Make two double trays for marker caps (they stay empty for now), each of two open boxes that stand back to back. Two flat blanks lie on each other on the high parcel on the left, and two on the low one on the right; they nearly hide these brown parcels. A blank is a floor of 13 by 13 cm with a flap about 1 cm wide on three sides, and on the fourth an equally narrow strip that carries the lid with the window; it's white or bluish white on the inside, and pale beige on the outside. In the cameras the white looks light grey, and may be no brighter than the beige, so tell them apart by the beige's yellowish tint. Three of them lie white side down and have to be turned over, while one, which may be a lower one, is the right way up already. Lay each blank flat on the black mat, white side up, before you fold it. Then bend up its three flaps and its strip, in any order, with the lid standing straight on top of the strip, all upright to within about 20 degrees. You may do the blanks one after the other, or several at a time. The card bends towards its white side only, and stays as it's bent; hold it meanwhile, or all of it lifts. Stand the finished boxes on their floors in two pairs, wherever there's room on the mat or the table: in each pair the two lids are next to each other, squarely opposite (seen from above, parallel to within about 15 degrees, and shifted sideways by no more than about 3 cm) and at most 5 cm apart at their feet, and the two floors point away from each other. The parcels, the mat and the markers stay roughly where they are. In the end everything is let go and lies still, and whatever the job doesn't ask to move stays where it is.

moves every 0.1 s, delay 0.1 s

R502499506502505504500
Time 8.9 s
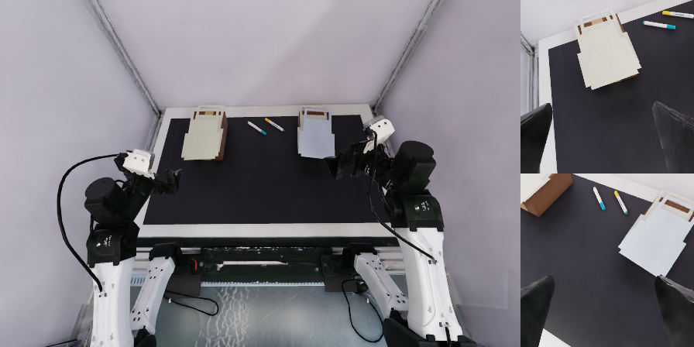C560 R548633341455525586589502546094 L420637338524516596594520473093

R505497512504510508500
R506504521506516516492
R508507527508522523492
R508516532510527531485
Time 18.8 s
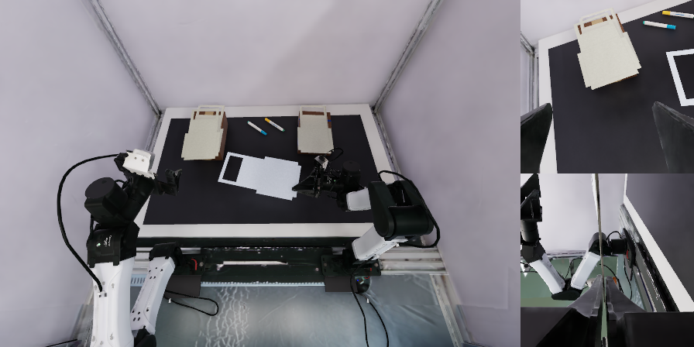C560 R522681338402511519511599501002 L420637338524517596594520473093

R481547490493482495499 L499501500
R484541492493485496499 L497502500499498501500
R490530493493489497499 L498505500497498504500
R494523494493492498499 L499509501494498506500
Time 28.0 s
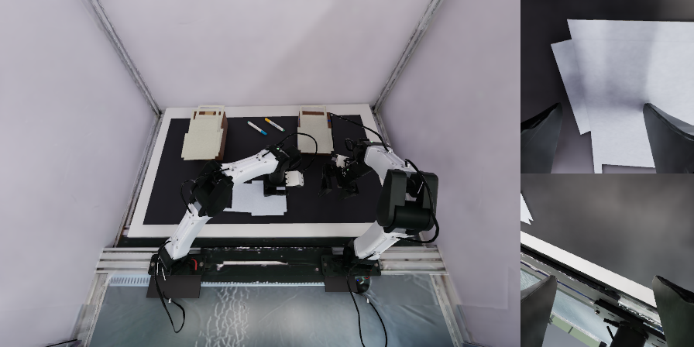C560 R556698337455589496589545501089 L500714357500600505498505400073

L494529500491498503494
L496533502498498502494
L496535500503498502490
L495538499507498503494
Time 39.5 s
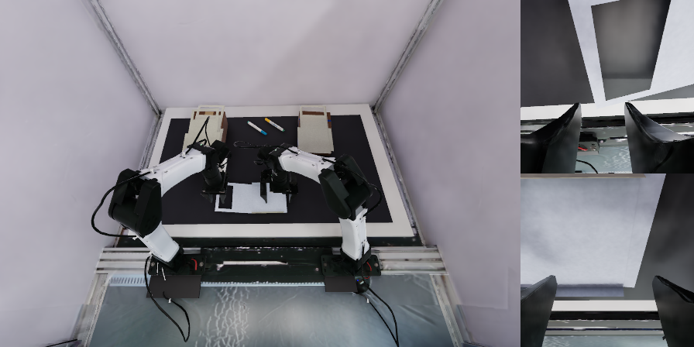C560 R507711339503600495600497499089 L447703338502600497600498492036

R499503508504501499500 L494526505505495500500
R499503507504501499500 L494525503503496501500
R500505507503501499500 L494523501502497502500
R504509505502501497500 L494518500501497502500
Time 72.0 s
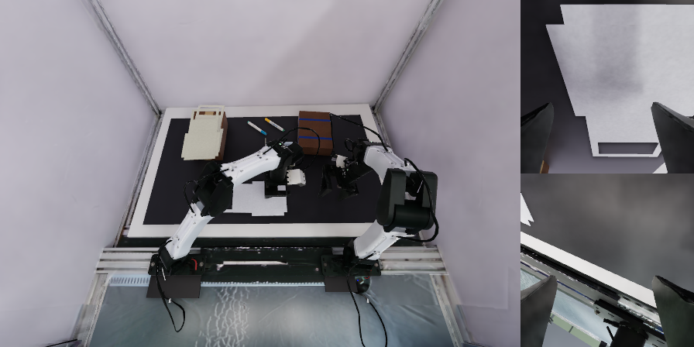C560 R556699337455589496589545500088 L501709355499600500498500400090

L497512506
L497513504
L496514502
L496516502499499501500
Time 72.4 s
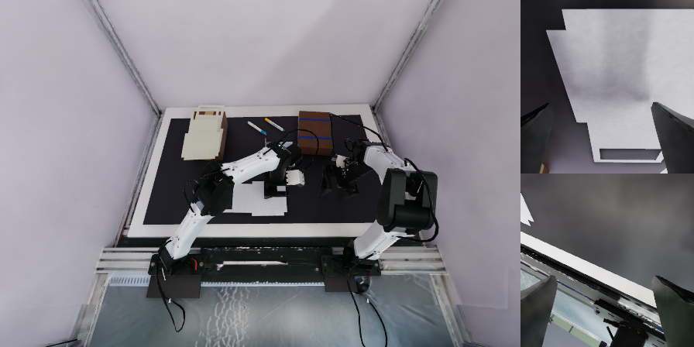C560 R556699337455589496589545500088 L500711355499600501498501400090

L495517502
L495518502
L495515502
L496514502
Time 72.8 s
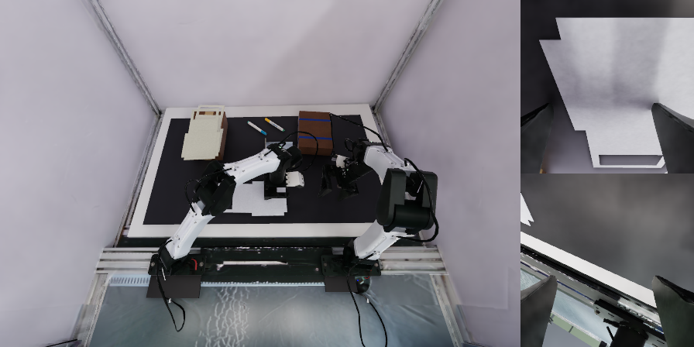C560 R556699337455589496589545500088 L500714355498600500498500400090

L496516503499499501500
L496519503
L496520503
L496519503
L496519503
L496519503
L496519503
L496519503
L496519503
L496519503
L496519503
L495520498497499502495
L494521494495499502495
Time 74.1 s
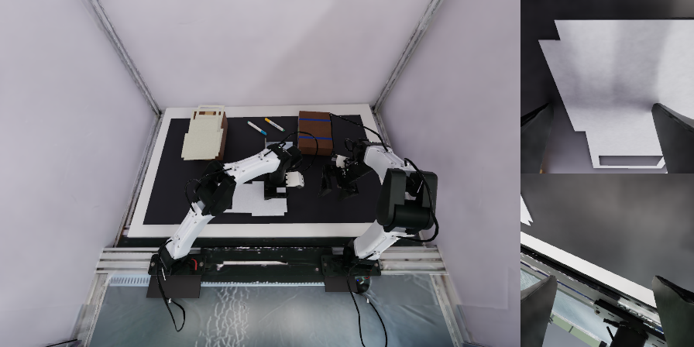C560 R556699337455589496589545500088 L500714355498600500498500400090

L493522492491499502500
L493522492487499502500
L494521496490499501490
L496519498493498501491
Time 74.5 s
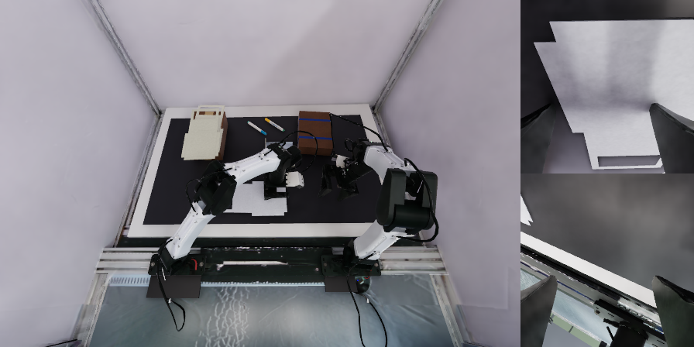C560 R556699337455589496589545500089 L500715355498600497498497400085

L496519499497499501488
L497520500498499501494
L498519503501498501490
L498519506503498500494
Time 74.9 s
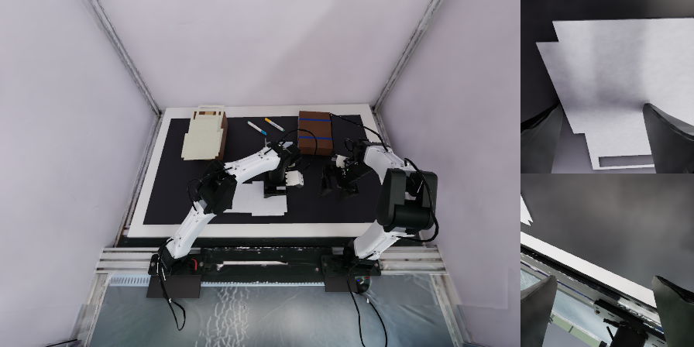C560 R556699337455589496589545500089 L500715355498600496498495400072

L498517506508498500490
L499515507513498500493
L496515500511498502494
L492516494506499504500
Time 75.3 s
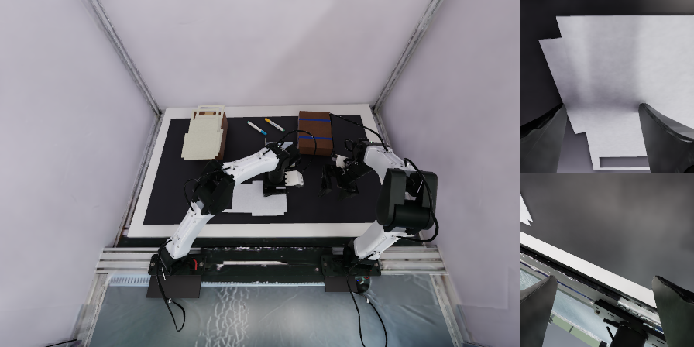C560 R556699337455589496589545500089 L500714356500600500498500400064

L491518494497499504512
L490519494489499504513
L493522497487499503510
L497525499485498501500
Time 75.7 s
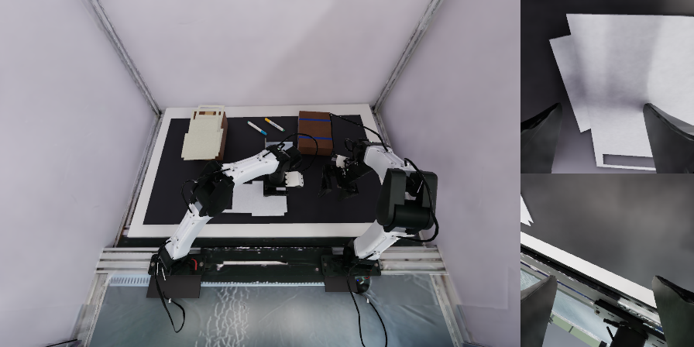C560 R556699337455589496589545500089 L500714357498600505497505400074

L498530499491498501494
L500534502497498500494
L500536500503498500490
L499539499506498501493
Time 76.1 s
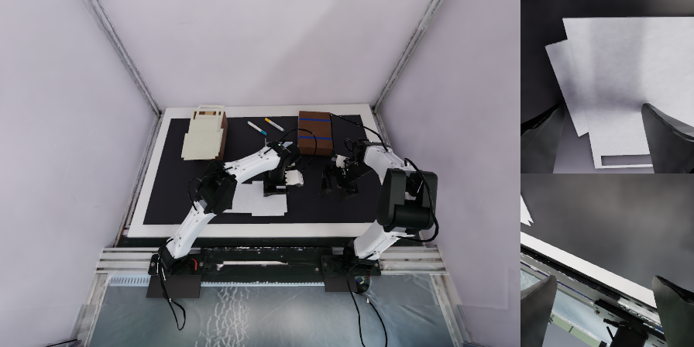C560 R556699337455589496589545500089 L500715356498600497498497400070

L498538496507498501490
L497538496507498502494
L495538496505497503500
L493535493503498504500
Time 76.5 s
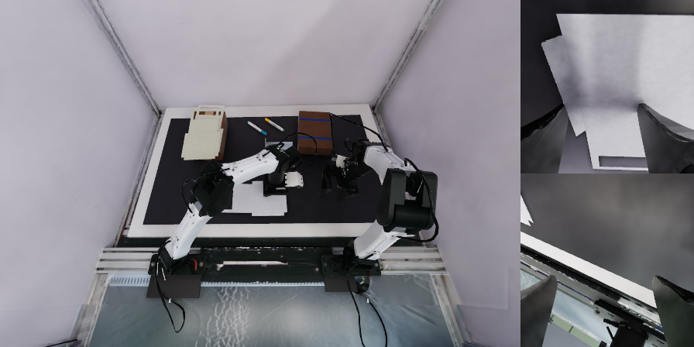C560 R556699337455589496589545500089 L500714355499600504498504400061

L491533490501498504500
L492533490500498504500
L492534491498498504500
L491534492497497504500
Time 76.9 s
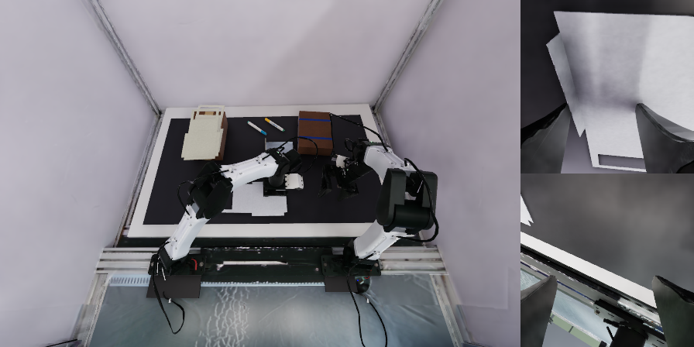C560 R556699337455589496589545500089 L500713355499600509497509400058

L491534492496497504500
L491534492496497504500
L492534491496498504500
L492534491496498504500
L492534491496498504500
L491534492496497504500
L493532494495498504505
L495529496494498503505
L495533493494498504496
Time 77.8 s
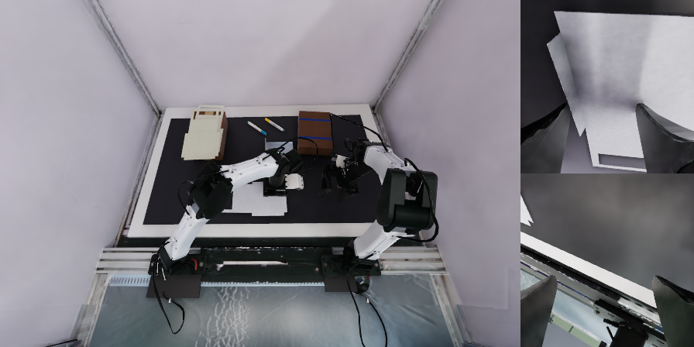C560 R556699337455589496589545500089 L500713355499600510497510401060

L495536490494498504494
L495539488494498503495
L494540489496497503500
L494536490496498503500
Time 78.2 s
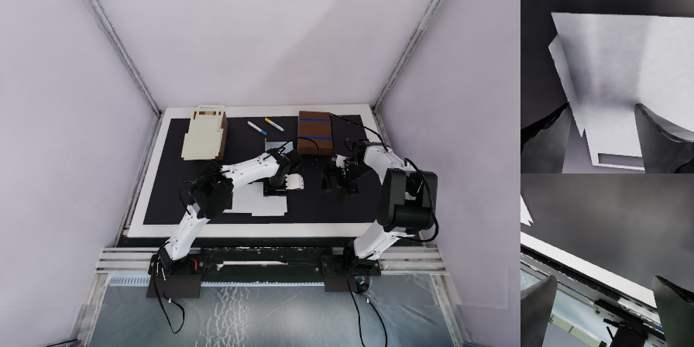C560 R556699337455589496589545500089 L500714355498600509497509400056

L494531491496498503500
L494532491496498503500
L494532491496498503500
L494532491496498503500
L493532492496497503500
L493532492496497503500
L493532492496497503500
L493532492496498503500
L493532492496498503500
L492516494493498503508
L492500496491499502508
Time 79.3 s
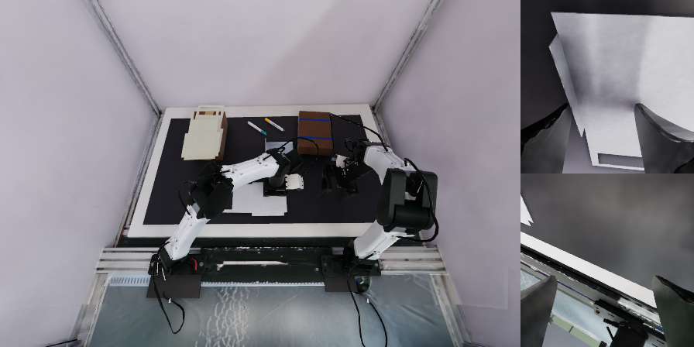C560 R556699337455589496589545500089 L500714354498600509497509400056

L491495494488499503507
L491492492487499502500
L493482493488499501513
L496475496490499500513
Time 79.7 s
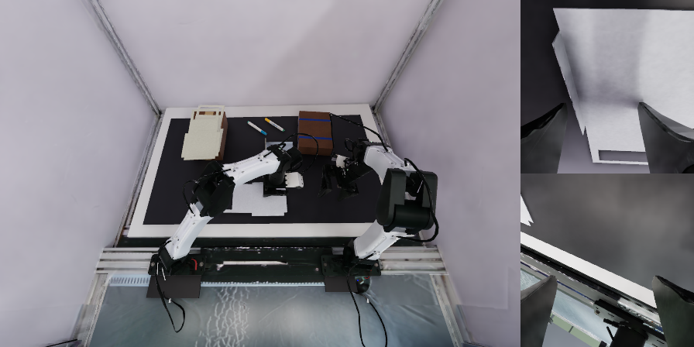C560 R556699337455589496589545500089 L499713355496600503498503400065

L502477497494498498510
L503484495497498497500
L502491478497497497506
L505492465498496496505
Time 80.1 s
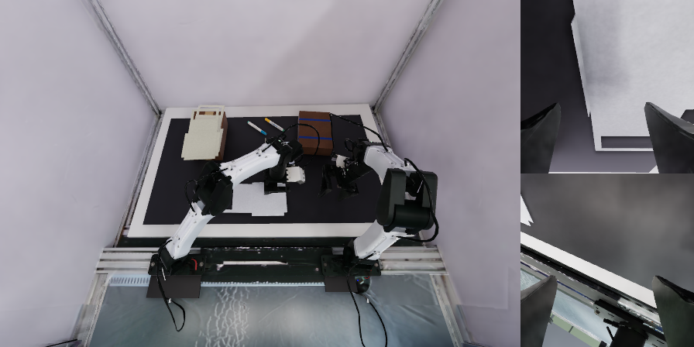C560 R556699337455589496589545500089 L500706356498600500498500400077

L505493454498496495510
L512488450500497492507
L516486456502498490505
L513493464502498491500
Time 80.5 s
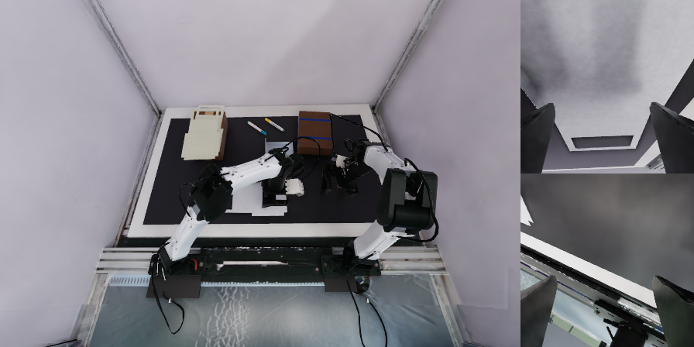C560 R556699337455589496589545500089 L498709342493600496499496400087

L509502471501498492500
L505504481500497494500
L503505489500497495500
L504504496500498494500
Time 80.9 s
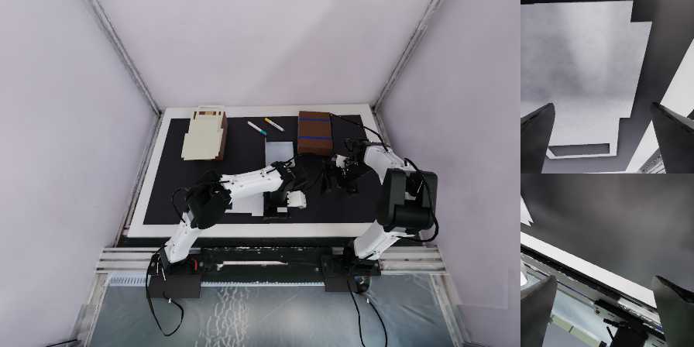C560 R556699337455589496589545500089 L499712333494600496497496400088

L503503496500498495500
L501502496499498496500
L503500496499498496500
L503501496499498496500
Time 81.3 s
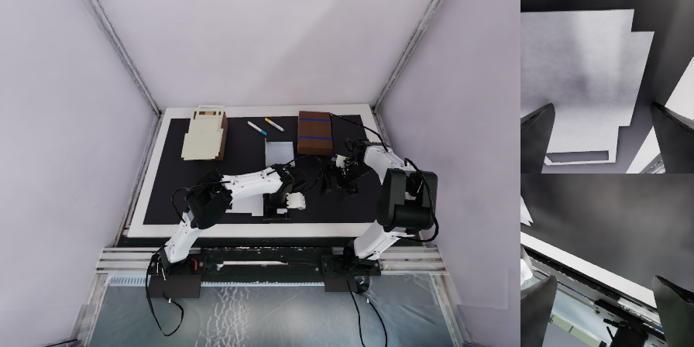C560 R556699337455589496589545500089 L499714333495600496497496400088

L501504493498498497500
L499507491497498498500
L498509490496498498500
L498509490495498498500
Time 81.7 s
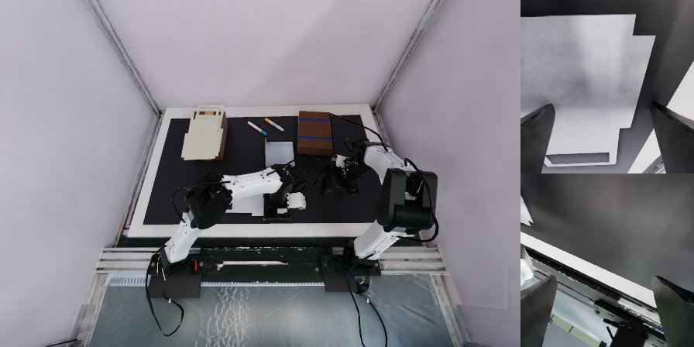C560 R556699337455589496589545500089 L499715333495600497497496400088

L497512490494498499500
L497515489493498499500
L497517488492498499500
L497517488492498499500
L497517488492498499500
L497517488492498499500
L497517488492498499500
L497517488492498499500
L497517488492498499500
L497517488492498499500
L496517488492498499500
L497518494495498499491
L497519499497499499491
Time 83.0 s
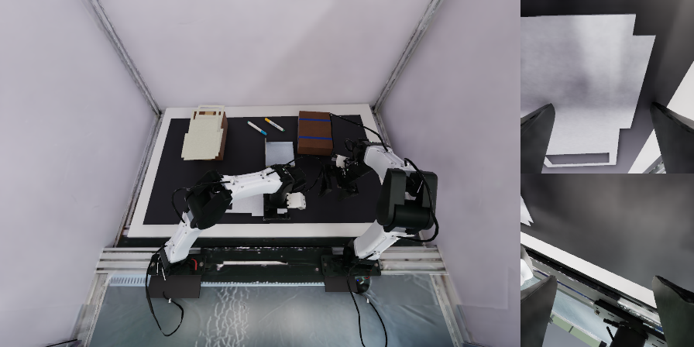C560 R556699337455589496589545500089 L499715333496600497497497400087

L497519500501499499493
L497519498504499499500
L496517497502499500500
L496516497499499500500
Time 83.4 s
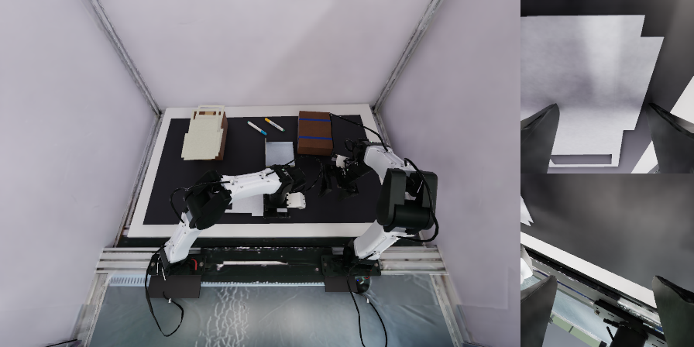C560 R556699337455589496589545500089 L499715334497600500497500400079

L495516495496499500493
L495516494495499500493
L494515491492499501489
L493515488490499501493
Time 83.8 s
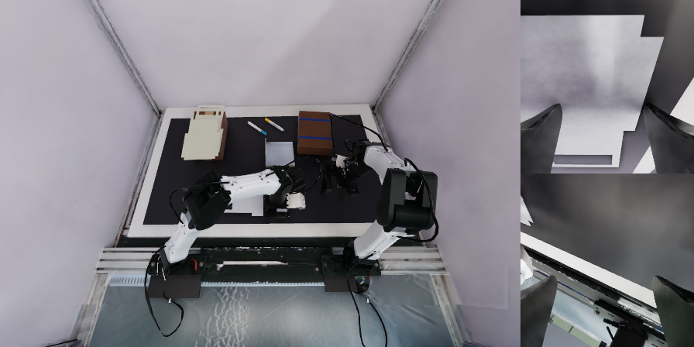C560 R556699337455589496589545500089 L499715334497600501497501400074

L493513487485499501490
L494511487481499501492
L498512493483499500494
L500514501488498499500
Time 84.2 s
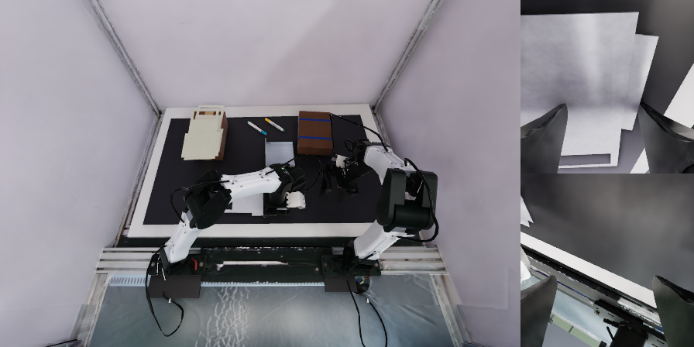C560 R556699337455589496589545500089 L499714334497600495497494400063

L500516500497498499512
L501518499504498498513
L499521495506499499510
L496523494508499500500
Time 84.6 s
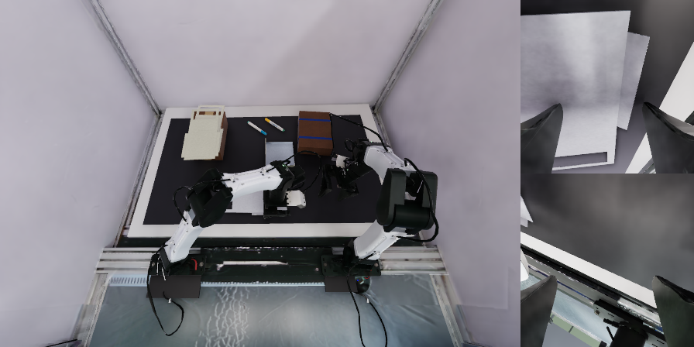C560 R556699337455589496589545500089 L499714333497600491498491400073

L493526490500499501494
L491529486492499503494
L491528485489498502495
L490529483484499503494
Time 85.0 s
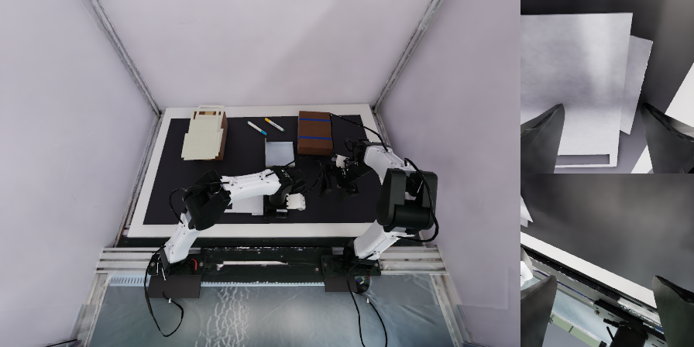C560 R556699337455589496589545500089 L499715333497600499496499400069

L490531483480499503494
L492531486478498503491
L493531486478498502494
L493531487481499502500
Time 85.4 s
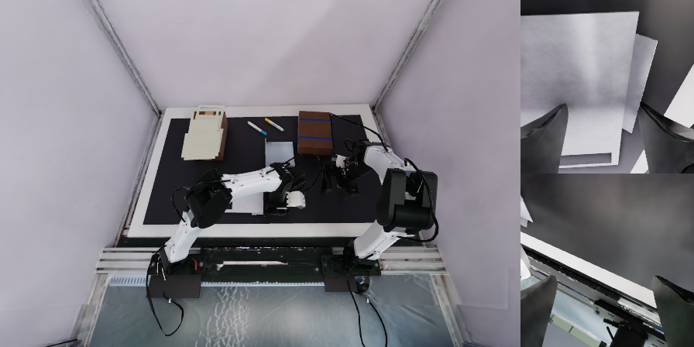C560 R556699337455589496589545500089 L499714334496600493497493400062

L494531488484499501500
L495530490487499501500
L497530492488499501500
L498529494489499500500
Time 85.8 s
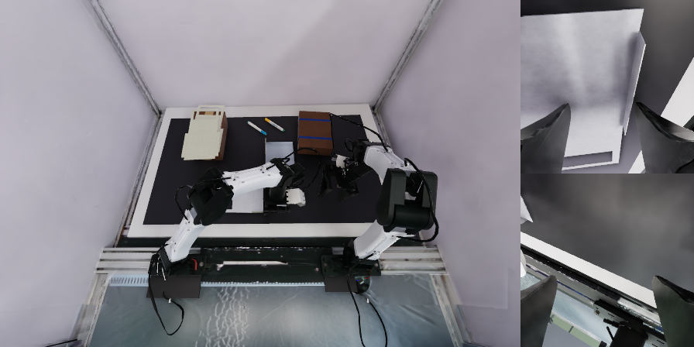C560 R556699337455589496589545500089 L499714335496599488497488401057

L498529494490499500500
L497530493491499500500
L497530493492499500500
L497530493492499500500
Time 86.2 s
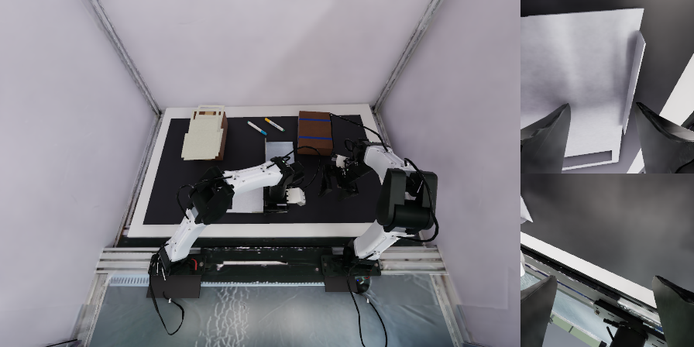C560 R556699337455589496589545500089 L499714335496599486498486401057

L497530493492499500500
L497530493492499500500
L497530493492499500500
L497530493492499500500
L498515499500499499509
L499500504509498498509
L497496502510498499508
L495492502510498500500
L495483502509498500513
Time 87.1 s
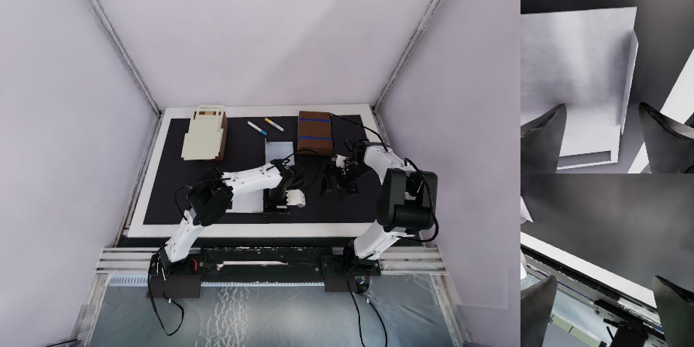C560 R556699337455589496589545500089 L499714334496599490497490401066

L496473500508498499513
L497470499506495497508
L498468499505492496500
L490470499504483496500
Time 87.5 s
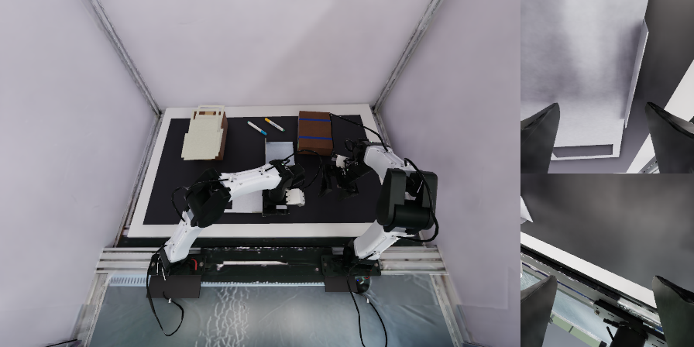C560 R556699337455589496589545500089 L498711335495600496498495400078

R500500501500502499500 L482473500503474496500
R495502504500504496500 L469478501503463496490
R490503506499507493500 L457481504503454497490
R475505507499509487500 L451486507503449497485
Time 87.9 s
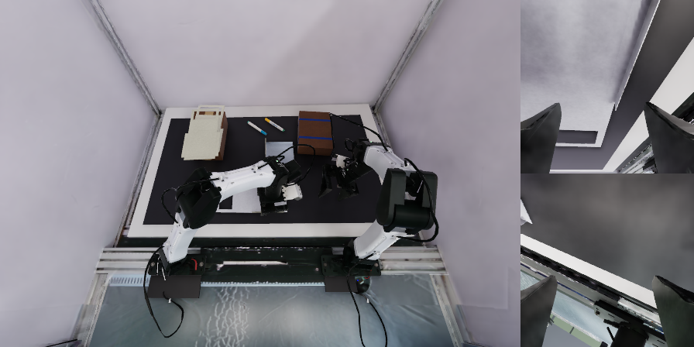C560 R556699338456590496590544499089 L492706334497600496519497402072

R461506507499511483500 L451490508503447496492
R447506505500511478500 L452493507504447496488
R440505503501512475500 L452494506504448497492
R437504504502511474500 L454494506504448497487
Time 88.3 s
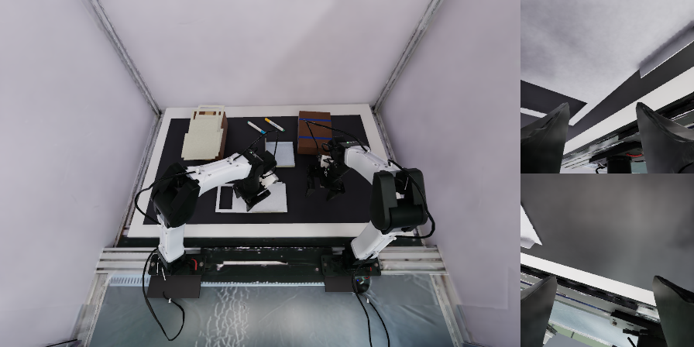C560 R542702338471596494596529497089 L474705336497600495564498423057

R437503508503510474500 L454494507505449497492
R440508510503509477500 L454496507505450497488
R445512506502507478500 L454497508505452497493
R459517504501505483500 L461502509506459497491
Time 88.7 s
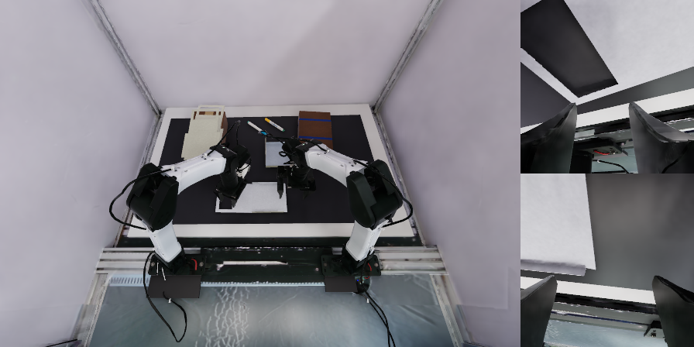C560 R521703340489599498599511498089 L459704337498600495590499456046

R469519505502504488500 L467508510506466497495
R486519503501503492500 L479515507505477498495
R497518502501503495500 L488520506505486498500
R502512503501502497500 L495520503504492499500
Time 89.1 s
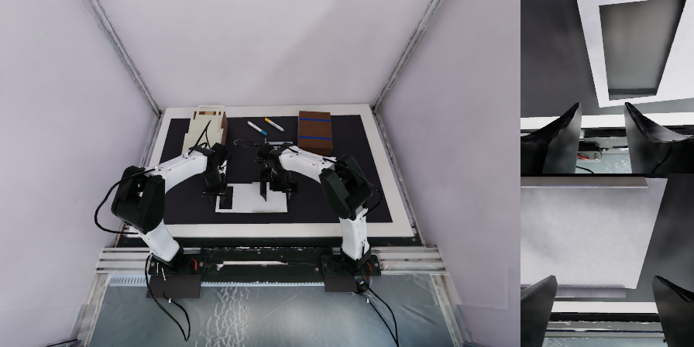C560 R507710341502600497600498498089 L446707339500600497600499493036

R503509502501502498500 L498520501503495499500
R503509501501502498500 L498516500502496499500
R504512500501502497500 L498514499501497500500
R508516498500502495500 L497513499501497500500
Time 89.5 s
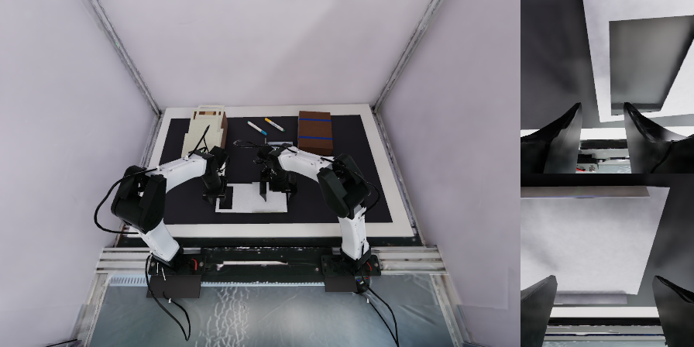C560 R506712342502600498600498498089 L445711339501600499600499495036

R512519496499502493500 L497512498500497500500
R515520495499501491500 L496513497500497501500
R517520495499501490500 L495513496499497501500
R515516496500501492500 L495513496499497501500
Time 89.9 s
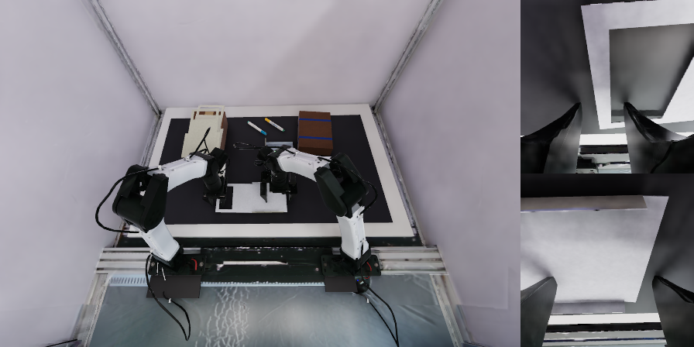C560 R507714341504600497600496498089 L445713339501600499600499495036

R514516496500501492500 L495512496499497502500
R514516496500501492500 L495509497500497501500
R514516496500501492500 L495508498500497501500
R514516496500501492500 L495508498500497501500
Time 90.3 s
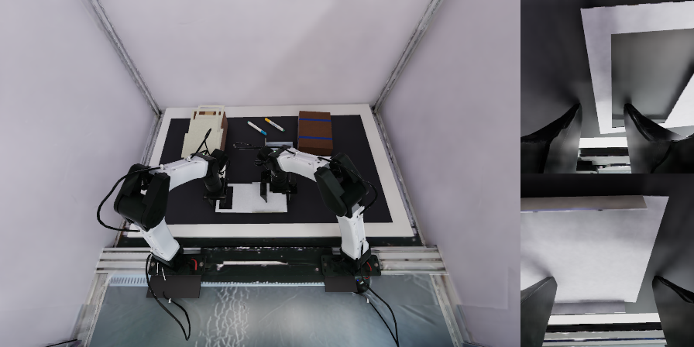C560 R507714341504600497600496498089 L445715338501600498600499495036

R514516496500501492500 L495508498500497501500
R514516496500501492500 L495508498500497501500
R514516496500501492500 L495508498500497501500
R514516496500501492500 L495508498500497501500
R514516496500501492500 L495508498500497501500
R510516498500500494495 L495508498500497501500
R505517499500498496495 L495508498500497501500
R503516499500499500495 L495508498500497501500
R503516500500499504500 L495508498500497501500
R505515499500500503492 L495508498500497501500
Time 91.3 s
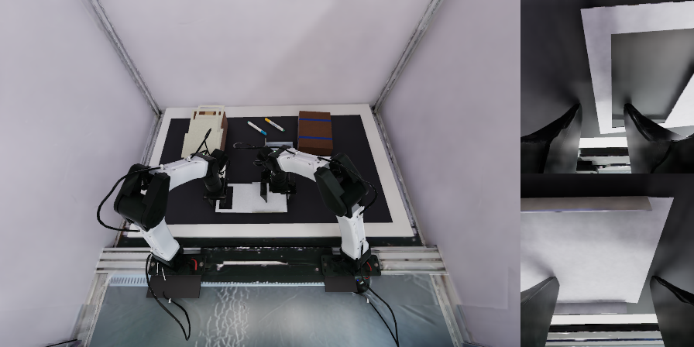C560 R507714341502600497600498498084 L445715338501600498600499495036

R506514497500500500493 L495508498500497501500
R508513497500500496490 L495508498500497501500
R509513497500500494494 L495508498500497501500
R513513496500500492490 L495508498500497501500
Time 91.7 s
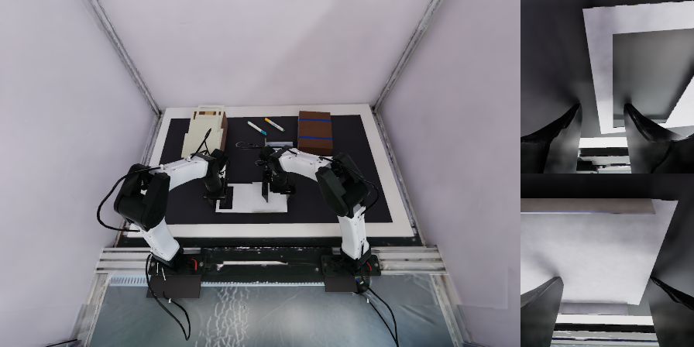C560 R507715341499600497600501498075 L445715338501600498600499495036

R516512496499501489494 L495508498500497501500
R517510496500501484490 L495508498500497501500
R517509496500501480491 L495508498500497501500
R509510499501500483494 L495508498500497501500
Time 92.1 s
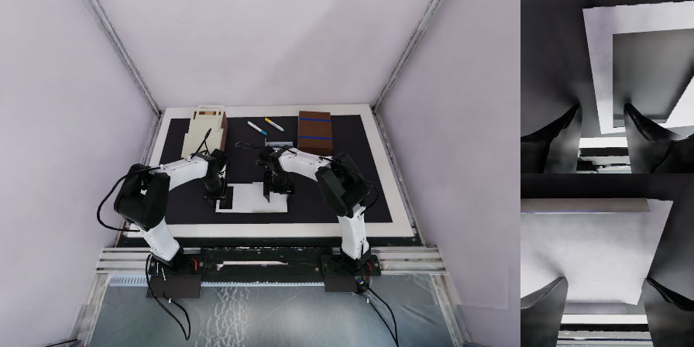C560 R507714341502600496600498498066 L445715338501600498600499495036

R502511501502499487500 L495508498500497501500
R502513502502499496512 L495508498500497501500
R503515502502499504512 L495508498500497501500
R507518500501500506510 L495508498500497501500
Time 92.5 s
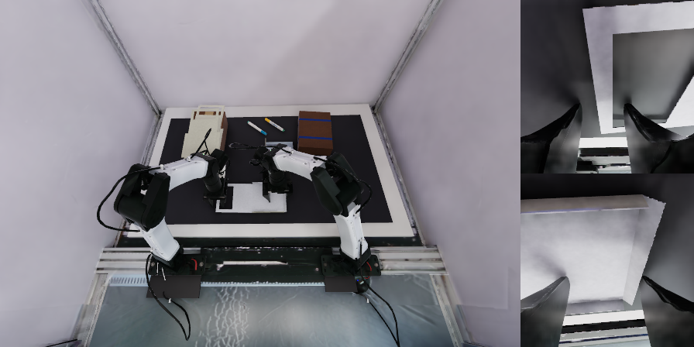C560 R508714342510599497599489499068 L445715338501600498600499495036

R509520497500501507500 L495508498500497501500
R514522495499501499495 L495508498500497501500
R518524492498501491494 L495508498500497501500
R518523492498500488495 L495508498500497501500
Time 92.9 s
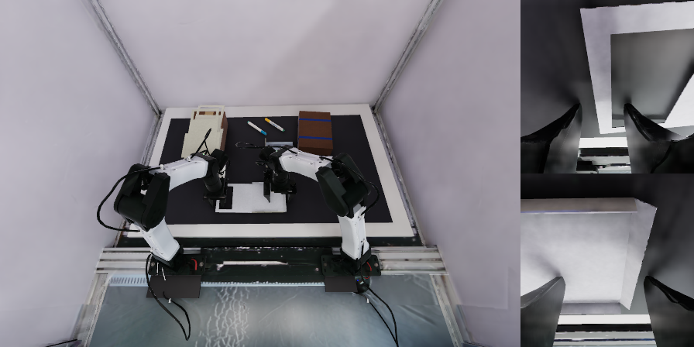C560 R508714341502600497600498498071 L445715338501600498600499495036

R521525493499500483494 L495508498500497501500
R522526493499500479494 L495508498500497501500
R519526494499500477490 L495508498500497501500
R518525495500501477494 L495508498500497501500
